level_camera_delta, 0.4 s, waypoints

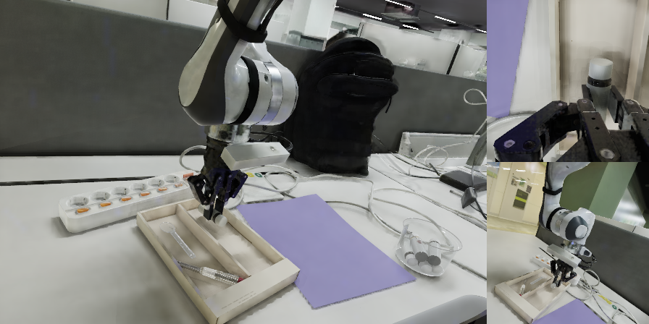R -4 341 553, -1 100 -1, -77 -1 -63, 23. Camera 382, 6 37 93, 98 -17 0

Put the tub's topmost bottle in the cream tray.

R497512505501498499477
